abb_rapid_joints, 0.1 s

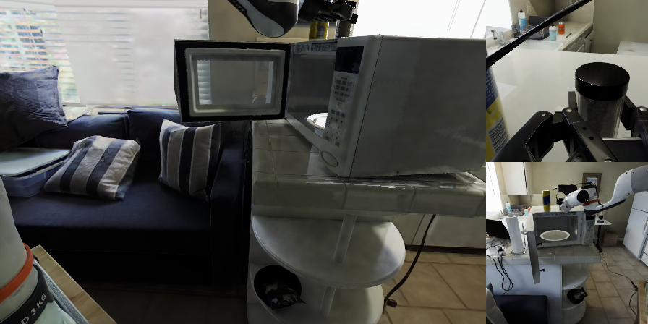R joints 2 17 -13 -89 -93 156 -78, 813 -168 948, 80 -57 -20, -58 -81 0, 43. Camera 22 -376 863, 75 51 -43, 58 -82 3
MoveAbsJ [2.2,16.7,-13.5,-89.2,-93.1,156.4,-78.0], vmax, fine, tool0;
g_MoveTo 42.9;

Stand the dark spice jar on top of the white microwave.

MoveAbsJ [2.0,18.2,-13.5,-87.7,-93.8,156.9,-77.2], vmax, fine, tool0;
g_MoveTo 3.7;
